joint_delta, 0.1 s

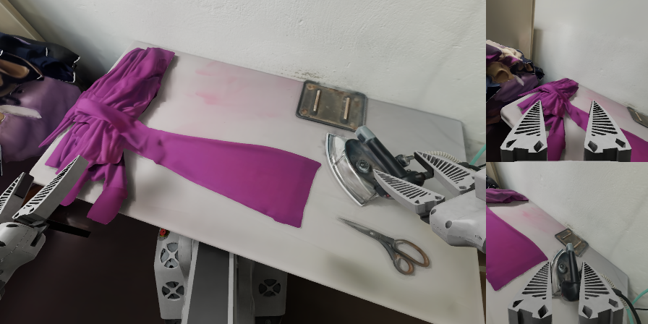R joints -125 -25 58 -161 22 -60 35, 219 -393 182, 76 6 -65, 33 -89 30, 74. L joints 141 -18 -10 -168 -17 30 -11, 214 267 196, 94 1 -35, 12 -95 29, 119. Base. Camera 76 -72 552, 39 -2 -92, -2 -100 2

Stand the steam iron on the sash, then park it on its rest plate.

R482451521531511504501494 B500500500
